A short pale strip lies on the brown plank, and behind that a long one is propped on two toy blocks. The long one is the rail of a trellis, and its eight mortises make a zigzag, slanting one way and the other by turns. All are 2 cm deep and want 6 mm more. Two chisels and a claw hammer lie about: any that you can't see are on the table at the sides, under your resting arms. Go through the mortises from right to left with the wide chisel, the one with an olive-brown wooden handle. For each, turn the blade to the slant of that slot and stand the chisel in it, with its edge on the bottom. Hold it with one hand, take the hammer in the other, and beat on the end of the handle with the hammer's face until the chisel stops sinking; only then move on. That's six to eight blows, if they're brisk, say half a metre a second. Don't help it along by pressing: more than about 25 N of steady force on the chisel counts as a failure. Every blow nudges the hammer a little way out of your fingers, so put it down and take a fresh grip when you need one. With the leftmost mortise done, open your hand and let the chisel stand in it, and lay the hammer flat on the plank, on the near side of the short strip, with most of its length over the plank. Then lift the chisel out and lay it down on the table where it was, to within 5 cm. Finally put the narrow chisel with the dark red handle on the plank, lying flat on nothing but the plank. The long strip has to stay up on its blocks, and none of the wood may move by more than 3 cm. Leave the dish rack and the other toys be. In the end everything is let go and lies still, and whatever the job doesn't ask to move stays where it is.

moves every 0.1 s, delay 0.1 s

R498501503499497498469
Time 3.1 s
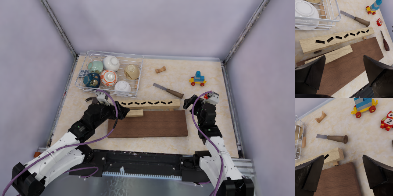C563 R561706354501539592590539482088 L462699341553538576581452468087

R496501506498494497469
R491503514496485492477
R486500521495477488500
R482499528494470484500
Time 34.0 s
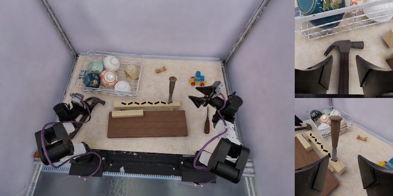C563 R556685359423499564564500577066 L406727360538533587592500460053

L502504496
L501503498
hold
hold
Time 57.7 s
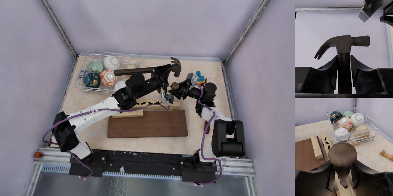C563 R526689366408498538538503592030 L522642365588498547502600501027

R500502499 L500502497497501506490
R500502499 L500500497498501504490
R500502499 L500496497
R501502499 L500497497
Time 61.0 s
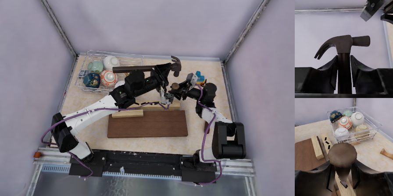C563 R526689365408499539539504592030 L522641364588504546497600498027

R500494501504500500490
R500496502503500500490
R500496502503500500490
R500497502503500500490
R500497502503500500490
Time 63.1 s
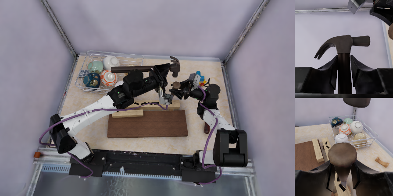C563 R526678361407494537538491592030 L520640363588505546496600498027

R500488495502504500490 L497494501
R498493499500511501490 L493496501
R496498503497519503490 L490497502500498498490
R493502506495530505490 L487498502500497498490
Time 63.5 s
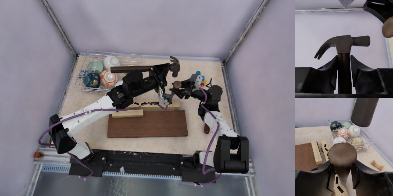C563 R525672360409491541542486590030 L520640363588505546496600498027

R493510509493539507490 L485500501
R496515515491545507490 L484506502500497499490
R502517520491549507490 L484512505499496500490
R509519524491549506490 L485517507498496501490
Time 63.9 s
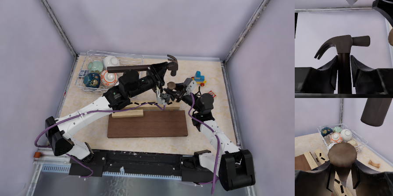C563 R517670359425485564565492575030 L516636361588502547498600499027

R515521523492548505490 L487518508498496501490
R519521520494540503490 L486517508498496501490
R521520517495533502490 L485515507499496500490
R521519513497523500490 L488512507499497499490
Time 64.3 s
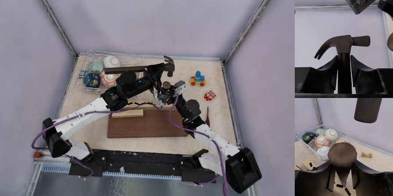C563 R515674362450488586587499550030 L513639362587504549497600498027

R517514508499515500490 L491510506
R512507503501509500490 L495508506
R507503501502505501490 L497508505
R504502499502503500490 L497509505
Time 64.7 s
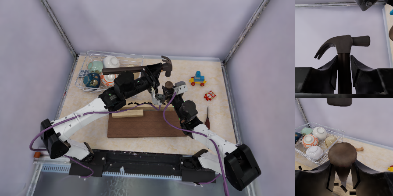C563 R520677365461490592592500539030 L512639362587504550497600498027

R502503499 L497509505
R501504498 L498508505
R501504498 L498505504
R500504498
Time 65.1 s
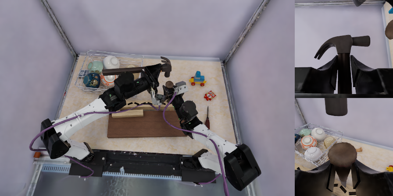C563 R520677365462489592593499538030 L511642363586505551496600497027

R500502499 L501498500
L501497500
L501497500
L501497500
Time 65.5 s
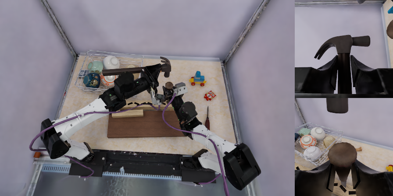C563 R520678364463489592593499537030 L511642364586504551497600497027

L501497500
L501497500
L501497500
L501497500
L501497500
R499503499 L501495499
R499505498 L501492498
R498507498499499499490 L501489497
R498507499 L500486496
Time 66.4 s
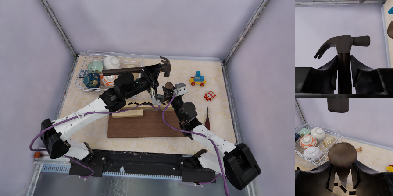C563 R520679364462489592593499538030 L511642364586504551497600497027

R498506500499499499490 L500486497
R498506501 L500486496
R498507501498499499490 L500486497
R497507502 L500486496
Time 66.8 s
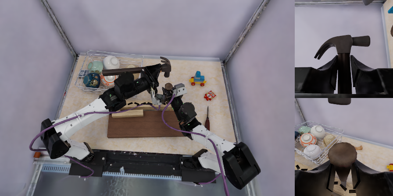C563 R519681364462491592593498538030 L511642364586504551497600497027

R497508503498500499490 L500486496
R497510503497500498490 L500486496
R497510503497500498490 L500486497
R497508503 L500489498
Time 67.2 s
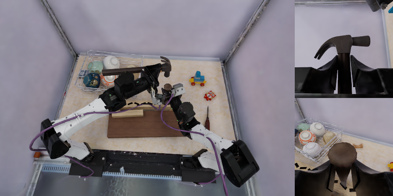C563 R519683365462494592592498538030 L511640363586504551497600497027

R498505502 L499495499
R499503502
L499503500
R500498501 L500503500
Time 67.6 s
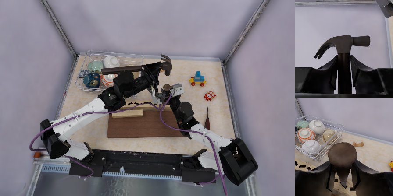C563 R518686365462496592592497538030 L511638363586503551498600498027

R500498501
R500498501
R500498501
R500498501
R500498501
R500498501
R500498501
R500498501
R500498500
R499501501499500500490
R498505502498500499490
R498508503497500499490
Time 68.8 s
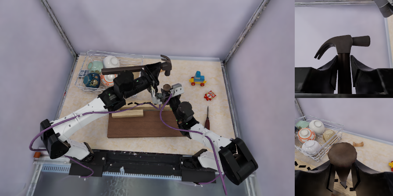C563 R518686365462496592592497538030 L511638363586503551498600497027

R497510504497500498490
R498506503
R498503502
R499503501
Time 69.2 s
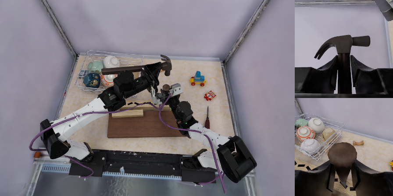C563 R518688366462497592592497538030 L511638363586503551498600497027

R499504501
R499504501
R499503501
R499504501
R499503501
R500503500
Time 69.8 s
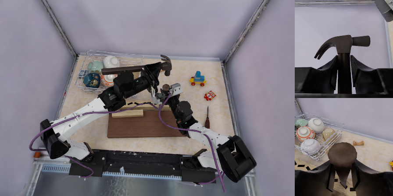C563 R518688366462497592592497538030 L511638363586503551498600497027

R500503500
R500503500
R500503500
R500503499
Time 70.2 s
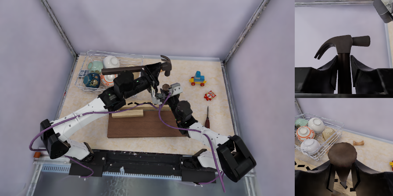C563 R517688366462498592592497538030 L511639363586504551497600497027

R500503499 L500506497501501500490
R500504499 L501514495
R501504499 L501513495
R500503499 L502507497
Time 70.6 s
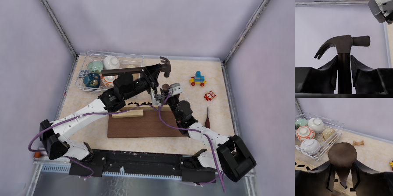C563 R517688366462498592592497538030 L510643362586505551496600496027

R500503499 L503554500
R500504499 L503606502502501498490
R500505500 L502545501
R500505500 L504459503
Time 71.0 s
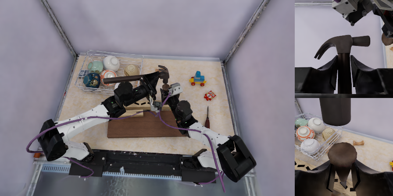C563 R518688366462499593593497538031 L509662360586503551498600498027

R499503500 L506419505
R499503500 L503431503
R499503500 L502533501
R499503500 L505637504494501507490
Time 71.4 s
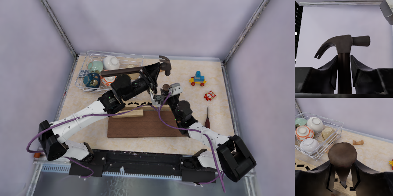C563 R518688366462499593593497538030 L509635360586492550506600504027

R499504500499499499490 L510590508491501510490
R499505500 L511497509491501511490
R499505501 L508428507498501503490
R498503500 L502430502
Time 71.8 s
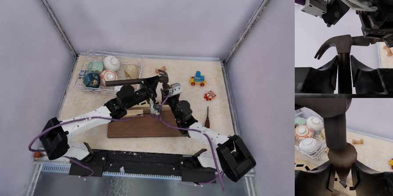C563 R518689367463499593593497537030 L511649362586503551498600498027

R498503500 L500532500
R498503500 L504636504494502507490
R498504500 L509590508491502511490
R498505500 L512499509490502511490
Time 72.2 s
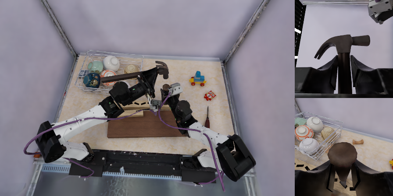C563 R518689367463499593593497537030 L509661359586500550500600500027

R498505500 L508430507497501503490
R498502499 L502430502
R498502499 L499530501
R498503498 L503634504494501507490
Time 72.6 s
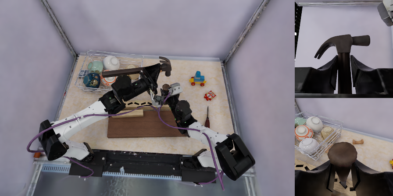C563 R518689367463499593593497537030 L510636361586493550506600504027

R498503499499499499490 L508588508491501510490
R498504499 L511498509490502511490
R499504499 L507431507497501503490
R498502499 L502431502
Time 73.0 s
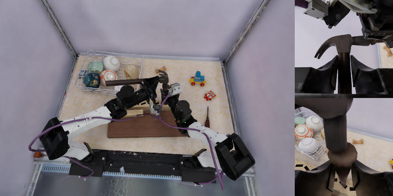C563 R518690367463500593593497537030 L511656361586504550497600497027

R499502499 L499530500
R499502499 L503633504494501507490
R499502499 L509588508491502510490
R499502499 L511498510490502511490
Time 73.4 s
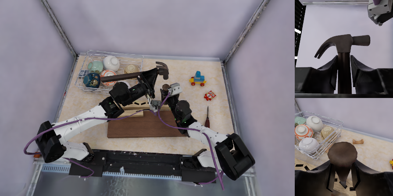C563 R518690367463499593593497537030 L509661360586500550500600500027

R499502499 L507431508497501503490
R499502499 L502432503
R499502499 L499529500
R499502499 L503631504494502507490
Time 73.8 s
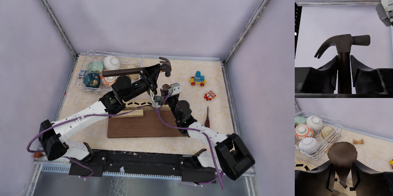C563 R518690367462500593593497538030 L509636360586490550508600506027

R499502499 L508586508491502510490
R500502499 L510496510490502511490
L506431508497501503490
L502432503
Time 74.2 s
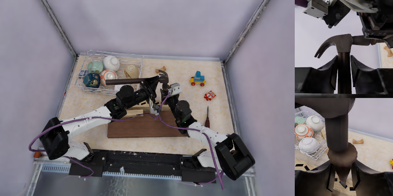C563 R518690367463500593593497537030 L511651362586503550498600498027

L498529500
L502631504494501507490
L507602509491501510490
L510530511490501511490
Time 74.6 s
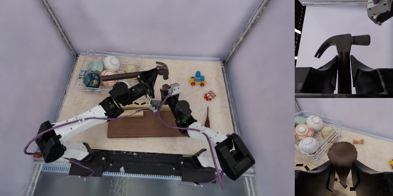C563 R517690367462500593593497538030 L508662360587499550501600500027

L506453510497501504490
L503442505
R500500500 L499457502
R500499500 L499480501496501503490
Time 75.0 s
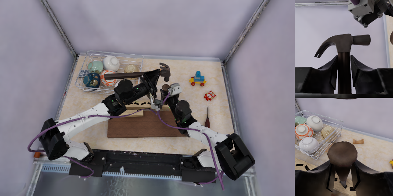C563 R518690367462500593593497538030 L510644361586497550503600503027

L501494503495501505490
L502497504495501505490
L502495503496501504490
L502491503497501502490
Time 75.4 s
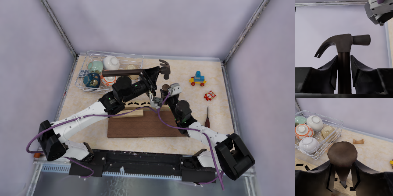C563 R517690367462500593593497538030 L510643361586501550499600500027

L502491504
L502493504
L502495504
L502496504
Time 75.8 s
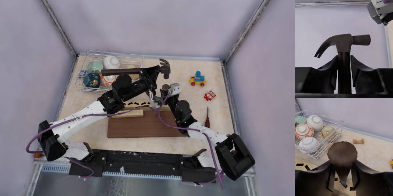C563 R517690367462500592592497538030 L509642361586502550498600499027

L502496504
L502496504
L503499504
L503505503
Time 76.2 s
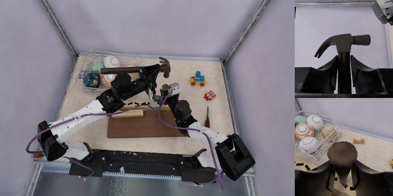C563 R517690367462501592592497538030 L509638361587501550500600499027

L504510503
L504512503
L503509502
L501505501
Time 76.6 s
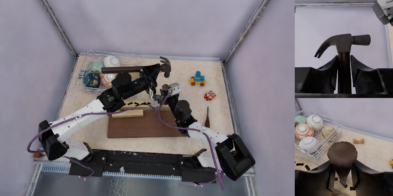C563 R517690367462501592592497538030 L510640362587503549498600498027

hold
L499497499
L499497499
L499497499
L499497499
L499497499
L499497499
L499497499
L499497499
L499498499
R501495500502500501490 L499498499
R501490499503500502490 L499498499
R501490499503500502490 L499498500
R501491499503500502490 L498498500
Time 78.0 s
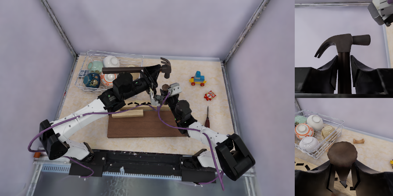C563 R517690367462501592592497538030 L510642362587504549497600497027

R501491500503500502490 L499498500
R501491500503500502490 L499498499
R501491500503500502490 L499498499
R501491500503500502490 L499498500
R501491500503500502490 L499497500
R501491500503500502490 L499498499
R501491500503500502490 L499498499
R500491500503500502490 L499498499
R500491500503500502490 L499497499
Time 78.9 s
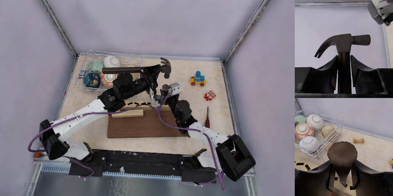C563 R517690366462501592592497538030 L510642362587505549497600497027

R500492500503500502490 L499496499
R500492500503500502490 L499495499
R500493500503500502490 L499495499
R500494501503500502490 L500496500
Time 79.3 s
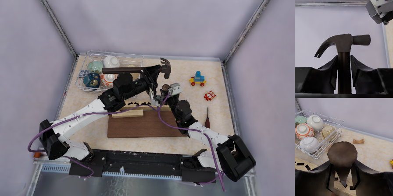C563 R518689366462500592592497538030 L510642362587504549497600497027

R500494501 L500497500
R500496501 L500498501
R500497501
R500497501
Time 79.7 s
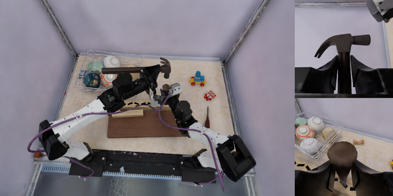C563 R518689366462499592592497538030 L510642362587504549497600497027

R499497501 L501498500
R499497501 L501498500
R499497501
R499498501
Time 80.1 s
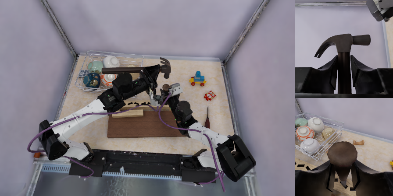C563 R518688366462498592592497538030 L510642362587504549497600497027

L500498500
hold
L500498500
L501498500
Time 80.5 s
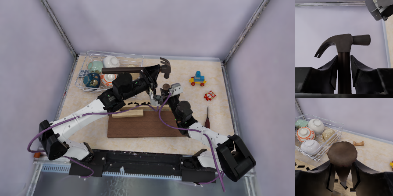C563 R518688366462497592592497538030 L510642362587504549497600497027

L501498500
L500498500
L500498501
L500498501
L501498500
L501498500
L500498500
L500498501
L500498501
R501498499 L500496502
R502495498501500500490 L500494503
R503489497502500501490 L500492504501499499490
R504484495503500502490 L500490505
R505477492505500503490 L499488507
R507472491506500504490 L499486508501498499490
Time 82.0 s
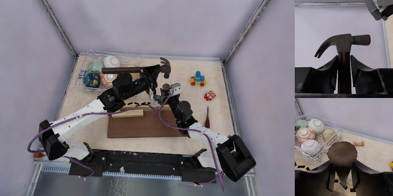C563 R518686366462495592592498538030 L510641362587503550498600497027

R507472490507500505490 L499489508
R508474491506500504490 L500495507
R504481492504499502490 L501502506
R502485494502498501490 L502504507
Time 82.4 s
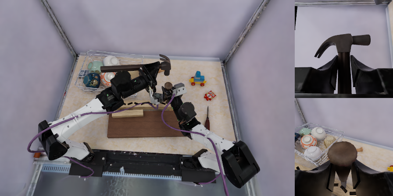C563 R519678364462487592592499538030 L509637363587500550500600499027

R495491495500490499490 L497506505498498501490
R489495496499484496490 L492507504498498501490
R482499495499474494490 L488509502498497501490
R475502492499466493490 L484511499498497501490
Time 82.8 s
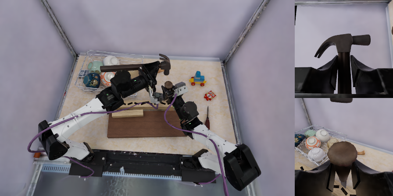C563 R518675364453486587588497547030 L508637364586501551500600499027

R469506489498461492490 L482512496498498501490
R464511487497458491490 L479512493499498501490
R465515484496459491490 L478507491
R469516483496462491490 L478504490500498499490
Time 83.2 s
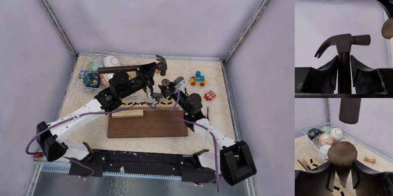C563 R510674364426489566567491574030 L504641364584504554498600497027

R477516484496470493490 L479503490
R483516485497477494490 L480503490
R491516488497486496490 L485504493
R496515492497492497490 L491504494
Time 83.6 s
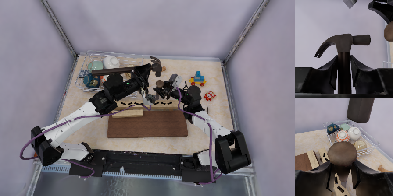C563 R504677361411493545545491589030 L498641363583503556498600497027

R500511497498497498490 L497504494
R502508499 L499505494
R502507501 L499505494
R503506501 L499504494
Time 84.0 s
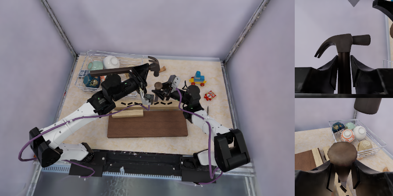C563 R503678360409494541542491590030 L498641363583503556498600497027

R503507501 L499503494
R503507502 L500499496
R503507501 L500496497
R502507501 L500495499
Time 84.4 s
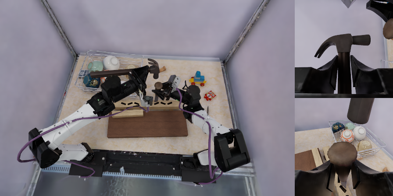C563 R503678360409494541542491590030 L497643362583504555498600496027

R501507500 L500495500
R501507500 L500496500
R501507499 L500497500
R500507499 L500497500
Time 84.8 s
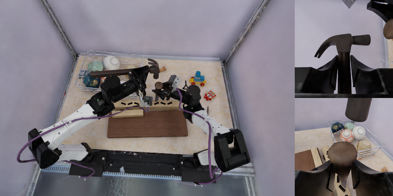C563 R504678360409494542542490590030 L497643362584504555498600496027

R500506499 L500497501
R500504499 L500497501
L500497501
L500497500
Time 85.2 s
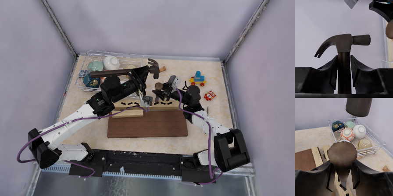C563 R504680360409495542542491590030 L497643362584504555498600496027

L500497500
L500497500
L500497501
L500497500
R500499502 L502493500
R499500503 L504489499
R499501504 L506486499
R498501505499500500490 L507482499501500499490
